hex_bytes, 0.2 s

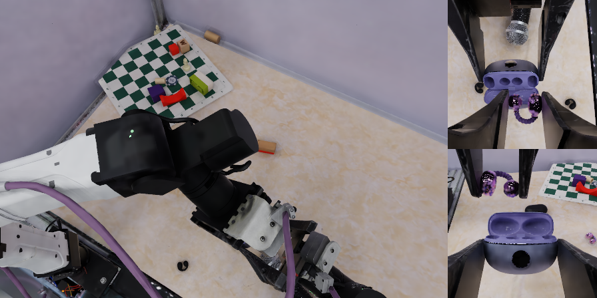R 58 544 68, -81 -11 57, 58 1 82, 65. L 29 491 70, 57 70 -42, -59 -1 -81, 29. Camera 753, 1 92 40, 100 -1 0

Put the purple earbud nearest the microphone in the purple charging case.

800800800800800800BAF800800800800800800FFF
